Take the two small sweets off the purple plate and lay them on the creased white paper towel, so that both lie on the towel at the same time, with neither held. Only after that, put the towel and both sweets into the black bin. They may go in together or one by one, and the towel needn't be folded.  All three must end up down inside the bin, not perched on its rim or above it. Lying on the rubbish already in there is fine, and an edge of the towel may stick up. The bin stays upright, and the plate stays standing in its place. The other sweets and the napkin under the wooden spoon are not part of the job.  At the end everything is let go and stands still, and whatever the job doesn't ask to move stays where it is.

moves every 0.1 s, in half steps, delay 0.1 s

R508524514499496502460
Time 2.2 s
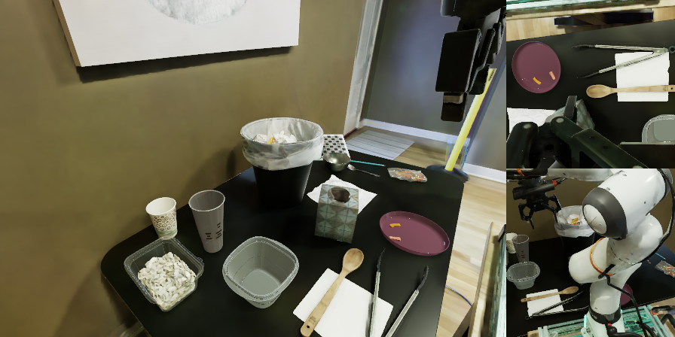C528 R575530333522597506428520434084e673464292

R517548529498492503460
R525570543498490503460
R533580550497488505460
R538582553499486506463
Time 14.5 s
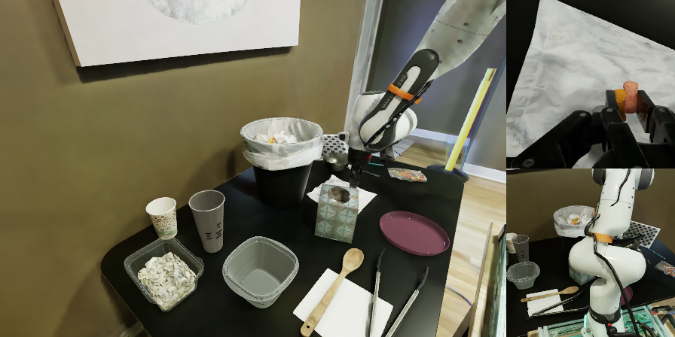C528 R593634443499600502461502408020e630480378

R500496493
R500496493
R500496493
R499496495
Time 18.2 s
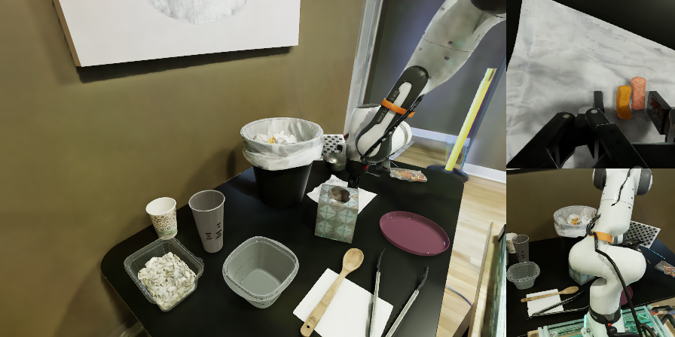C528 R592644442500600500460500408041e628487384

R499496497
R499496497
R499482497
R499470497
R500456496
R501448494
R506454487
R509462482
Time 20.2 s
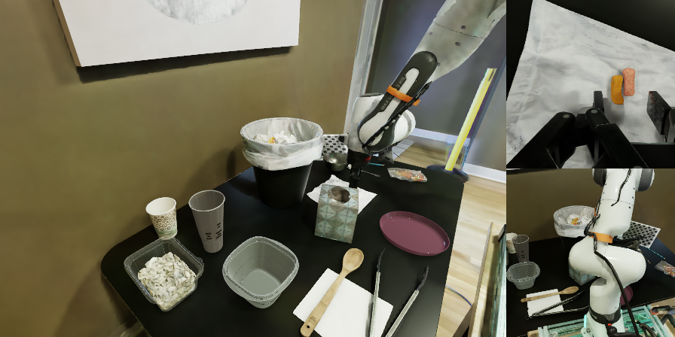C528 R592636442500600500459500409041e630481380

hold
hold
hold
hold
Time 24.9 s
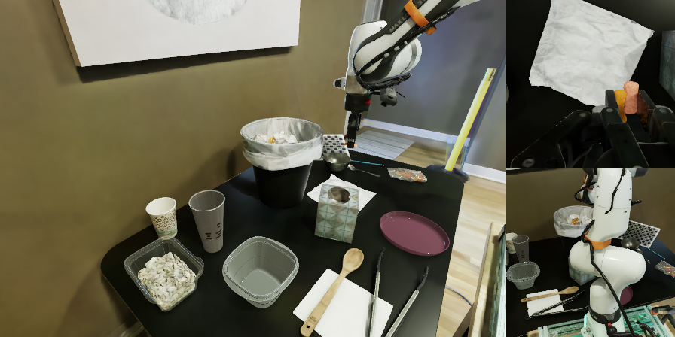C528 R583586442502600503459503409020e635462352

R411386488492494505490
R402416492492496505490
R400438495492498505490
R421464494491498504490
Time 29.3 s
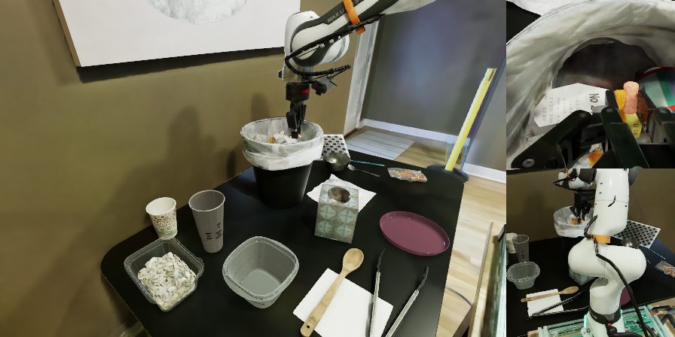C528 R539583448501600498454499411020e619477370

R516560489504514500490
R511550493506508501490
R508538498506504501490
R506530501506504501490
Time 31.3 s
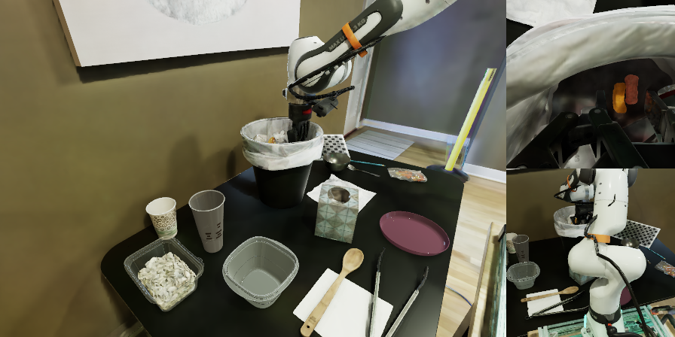C528 R541596447500600501449501414037e618478371

R505400496498492499500
R507368492496486500500
R523354486495470501509
R539354482492456502509
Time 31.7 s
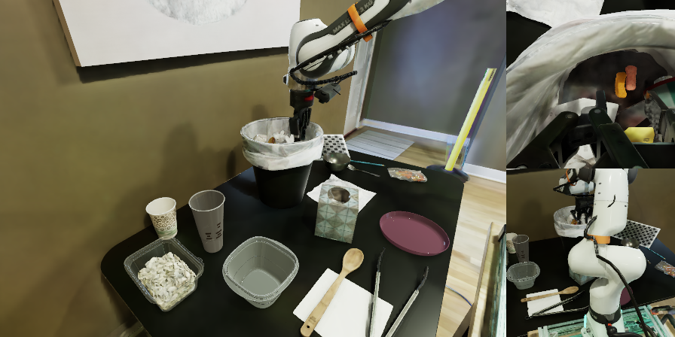C528 R542583448501600504452504413037e621474367

R574378475489450503507
R600400470489446503500
R609450463489452503500
R607488459491456504500
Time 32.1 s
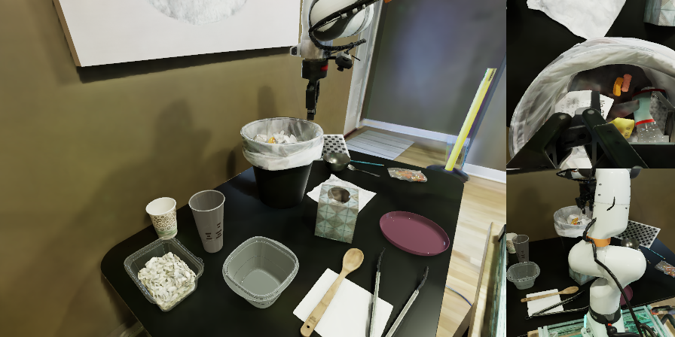C528 R552564447502600504472504404046e627466358

R597516456491460504500
R580540460492456505500
R570554465494452506500
R546546474494462506500
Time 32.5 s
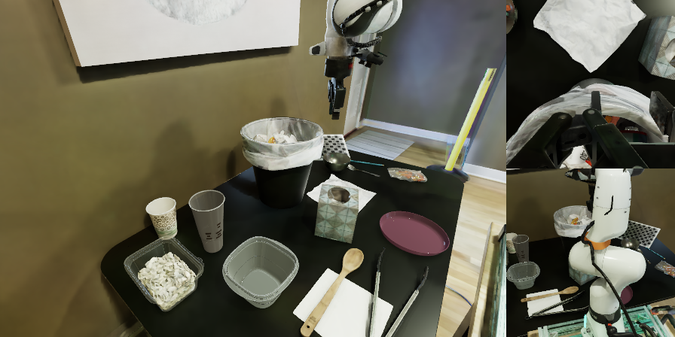C528 R568565443503600502492502400045e633461350

R541552478496464507500
R538556483496462507500
R540558484495462509500
R543566487495462509500
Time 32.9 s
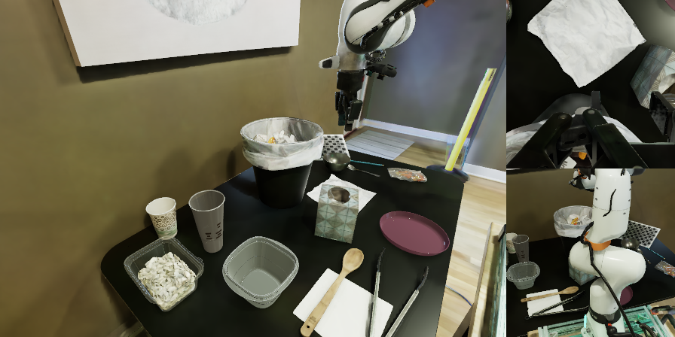C528 R577574440504600501511501401045e635460348

R544570489498464508500
R542574488498464508500
R527552491498474508500
R527554493496472507500
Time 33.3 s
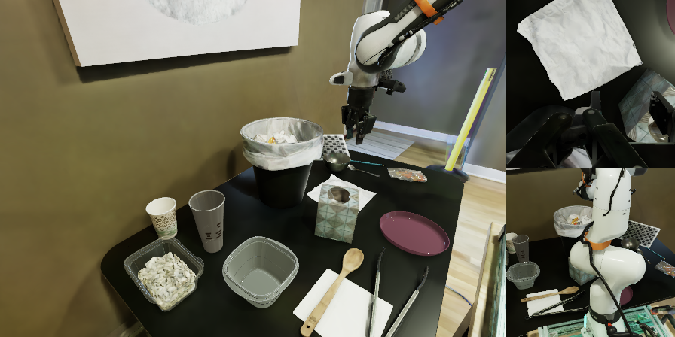C528 R585585438503600501527500404045e636460348

R527560498497470505500
R533572499497466505500
R524562503497474505500
R527568505497474505500
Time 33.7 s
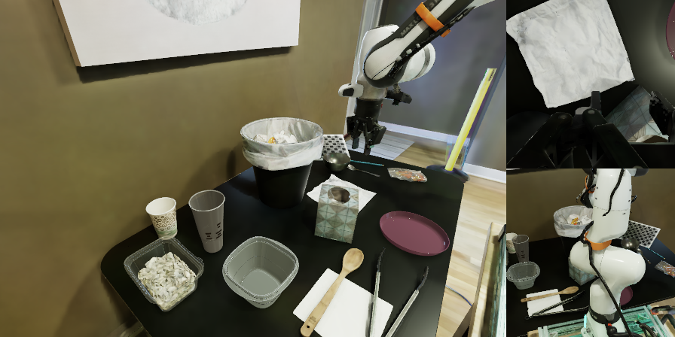C528 R591593436502600500539500408045e637460349

R531572507500470504500
R538580507500466504500
R528564508498474503500
R521568508498474503500
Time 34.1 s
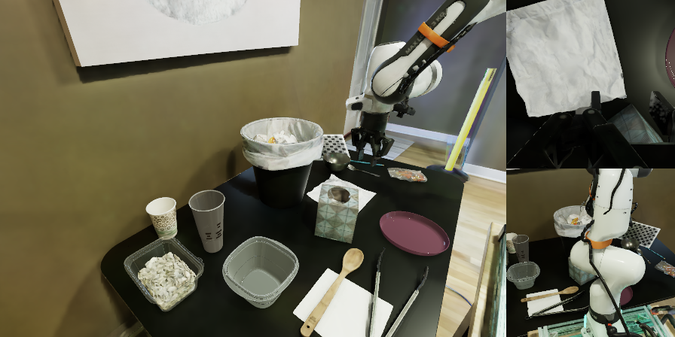C528 R597602434502600500550500413045e638462353

R514568511498472503500
R512568512500472504500
R509566512500476504500
R506556513498480503500
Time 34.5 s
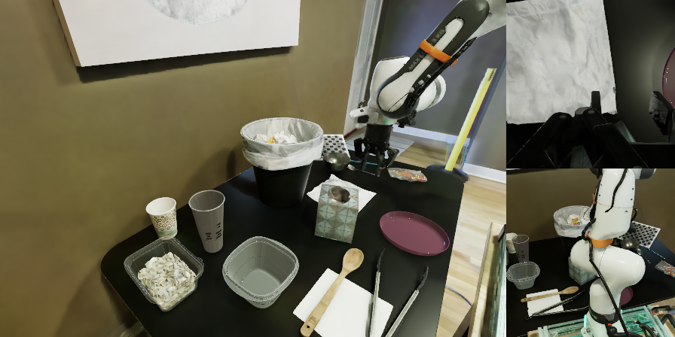C528 R601611433502600500559499420045e639464359

R501546514498482503500
R497538517498484503500
R494534517500486504500
R495532520500488504500
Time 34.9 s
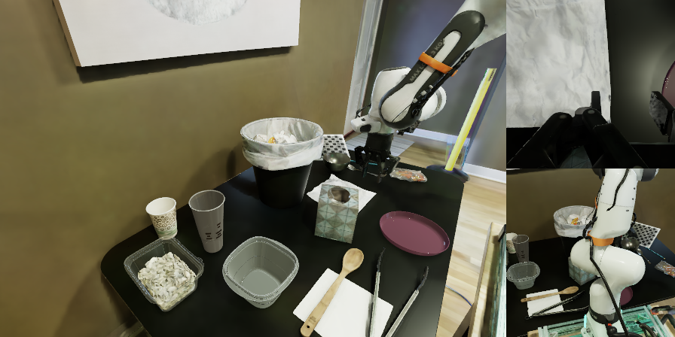C528 R603617432502600500565499424045e639466363

R495530520500488504500
R495530520500488504500
R493530519499490502500
R493526519499492502500
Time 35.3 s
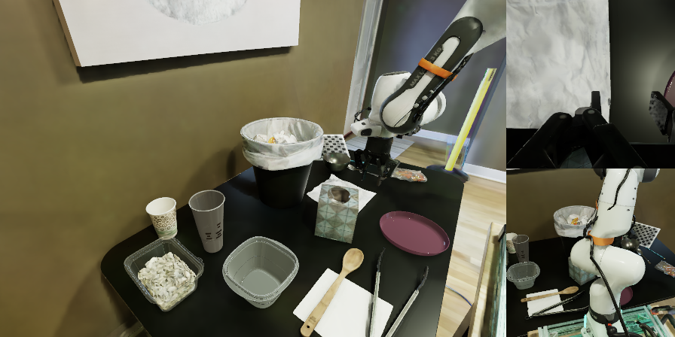C528 R603620432501600500568499426045e639468365

R492520521499494502500
R489516522500494504500
R488512523
R489510522
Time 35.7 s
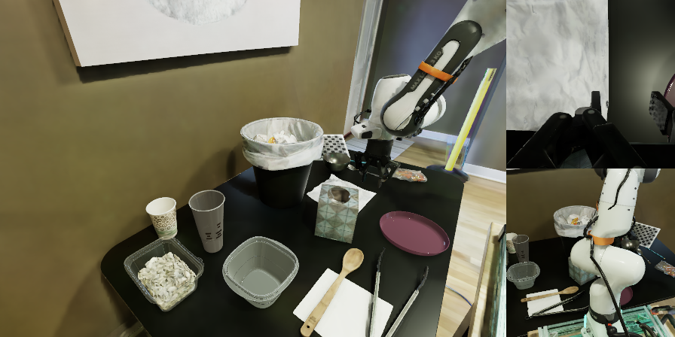C528 R603621432501600500569499428045e639469366

R489510522
R491510518
R494510513
R494506506
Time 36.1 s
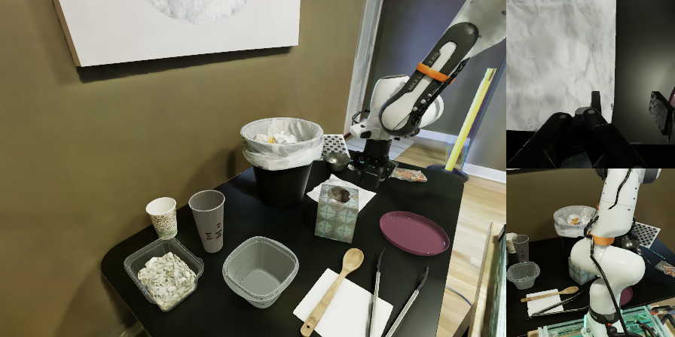C528 R603622434501600500570500429045e639469368

R495502501
R497498498
R498496496
R500496496
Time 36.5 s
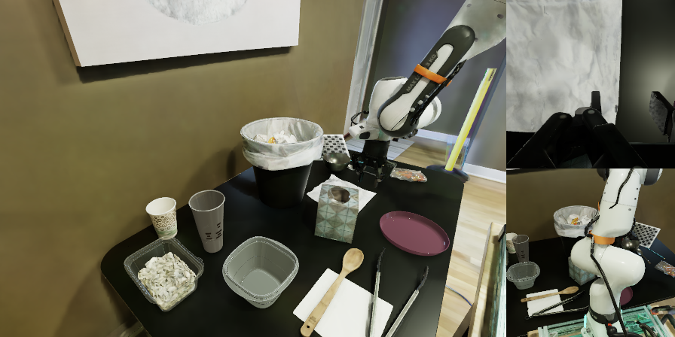C528 R602623435500600500571500429045e639471369

R502496497
R502496497
R502496497
R502496497
R502496497
R502496497
R502516497
R504538498
R503564499
R502588501
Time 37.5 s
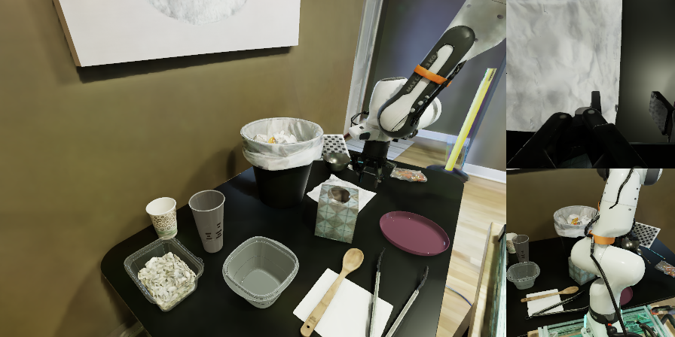C528 R602624435499600500571500429045e639471370

R499596502
R495596504499498497500
R492582509
R492570514
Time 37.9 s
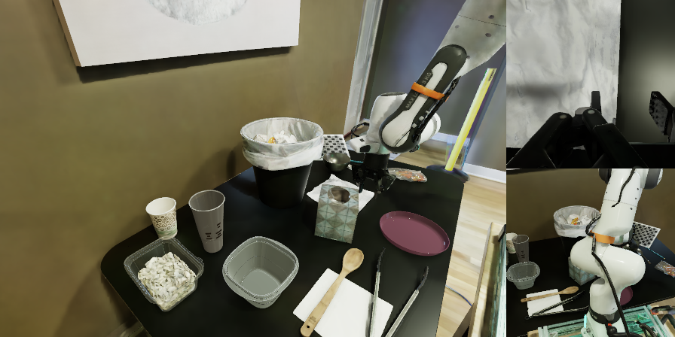C528 R603635433499600499571500430045e638477377

R493554515
R495546516
R496536514
R497530512
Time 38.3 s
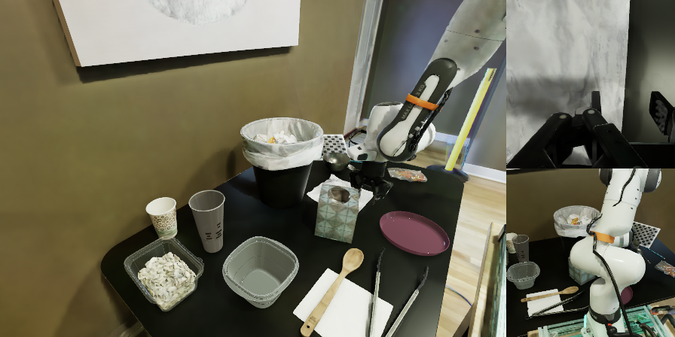C528 R602641434499600499571500430045e636481381

R497524510
R498522508
R498518508
R498518508
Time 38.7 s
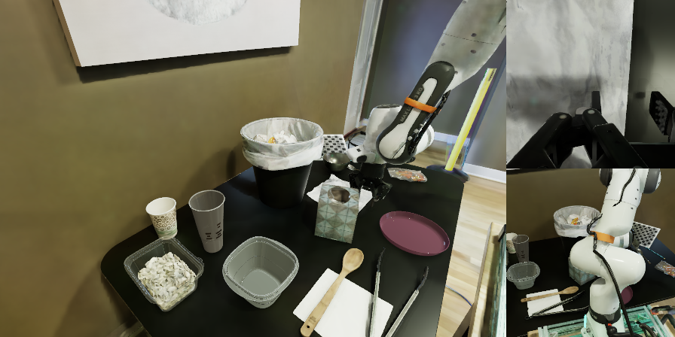C528 R602643434499600499571500430045e636483382

R499516509
R499516509
R499516506502500497460
R498512503501500498460
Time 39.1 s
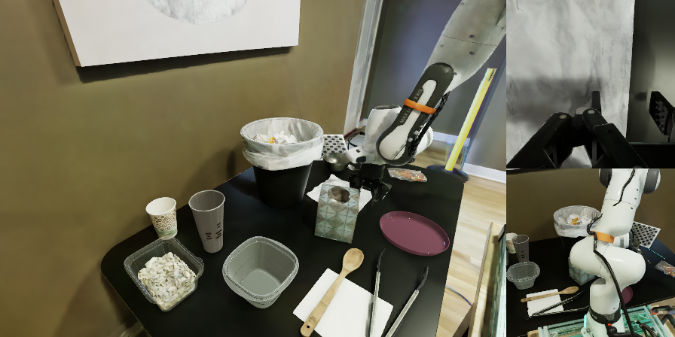C528 R602644435500600499571500430044e635483382

R498506503500500500460
R499502502500500500466
R505502496498500499475
R504502493498500499484
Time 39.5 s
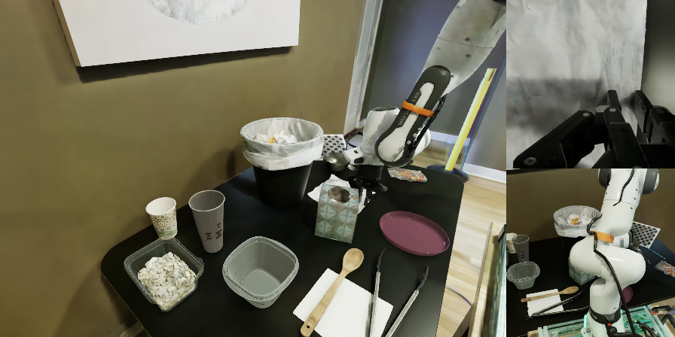C528 R602644436500600501571501430012e634485383

R504502493498500499491
R504502493498500499491
R504502493498500499491
R504502493
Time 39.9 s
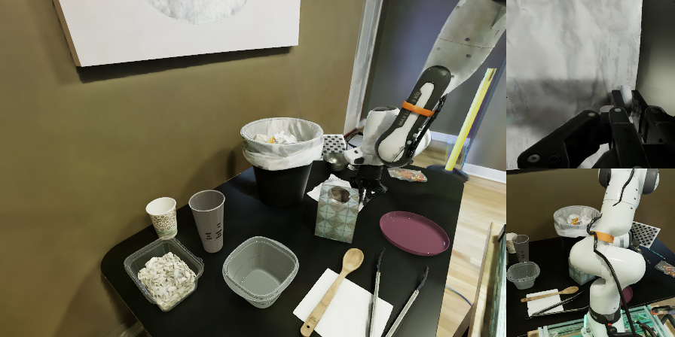C528 R602645436500600500571500430009e634484383

R504502493
R504502493
R504502493
R503472495
R500442496
R492400505
R482360517
R470332533
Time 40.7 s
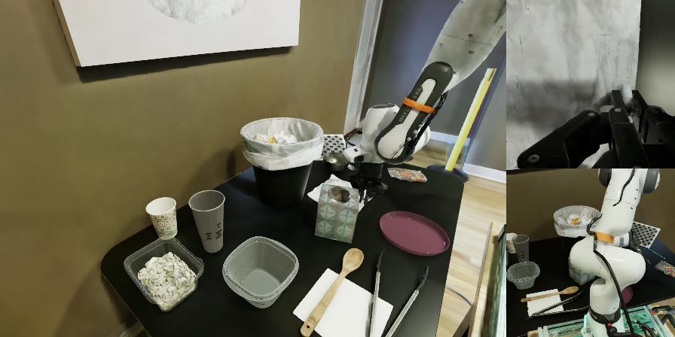C528 R601641436501600499571498430009e635482381

R477362526
R471362529
R467364531
R461354537
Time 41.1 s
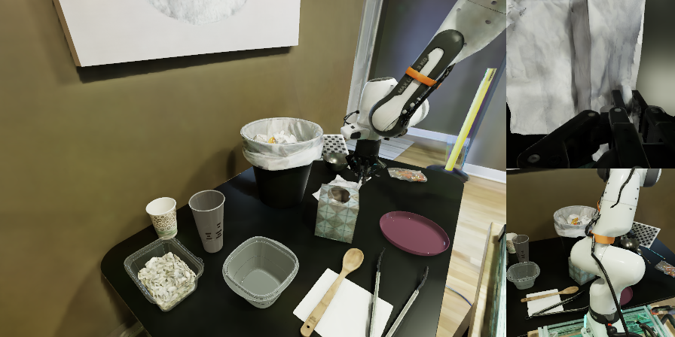C528 R598622440502600500571498429009e638473372

R462338540500500504491
R467328539501502505491
R476324528501518505491
R484324518500532507491
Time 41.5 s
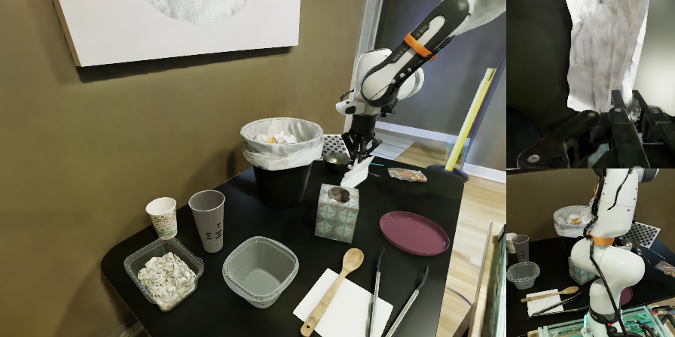C528 R593603446503600500569498427009e638467363

R493324508500542507491
R499326502500548507491
R502326497500550507491
R502326492500552507491
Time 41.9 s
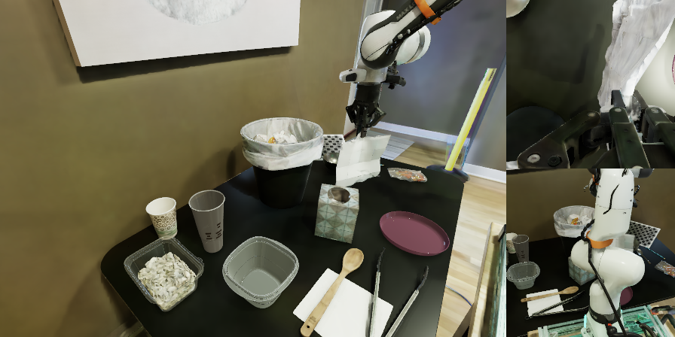C528 R594580449502600500552498415009e639461352

R502326492502552508491
R502326492502552508491
R502326492502552508491
R502326492502552508491
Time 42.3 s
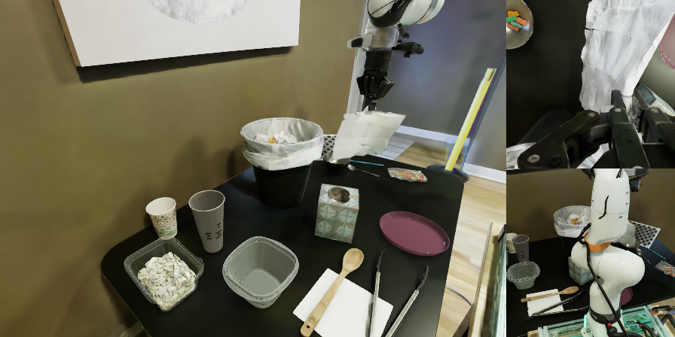C528 R597557449503600500528499404009e639458342

R501328491501550510491
R498328492501550510491
R481342496501550510491
R465356500500552512491
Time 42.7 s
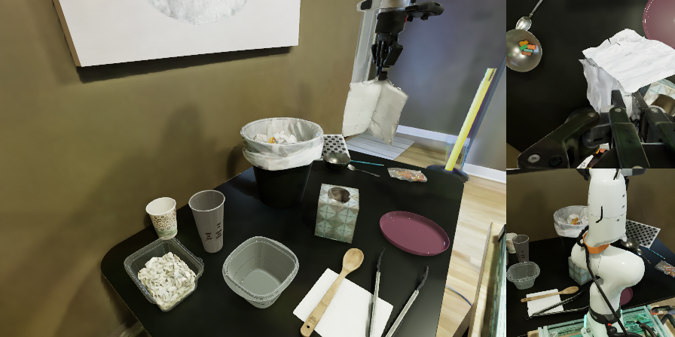C528 R601534448504600501500501400009e640456336

R433390506500548512491
R407420511500546512491
R404450512498534511491
R393472515498530511491
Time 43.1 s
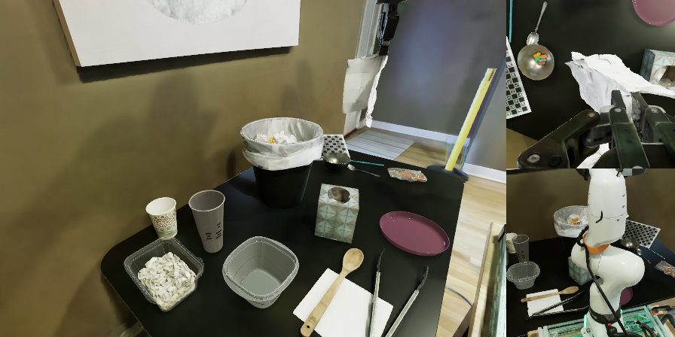C528 R596519448503600502474503404009e639456337

R390484520498528508491
R387488525499528506491
R410486520499518506491
R409486519499520506491
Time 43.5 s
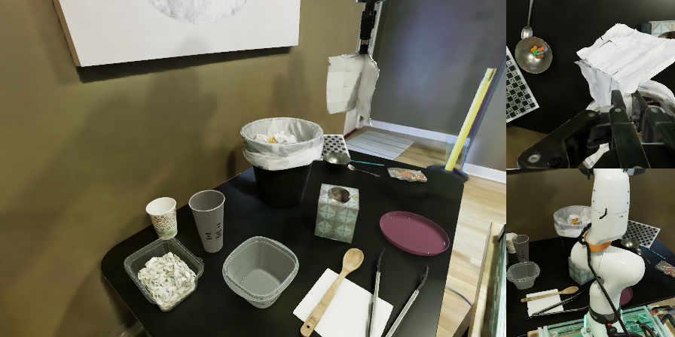C528 R583519450501600501458502409009e638458344

R406484520500522504491
R396482521500526504491
R411482516500518504491
R408482517500518504491
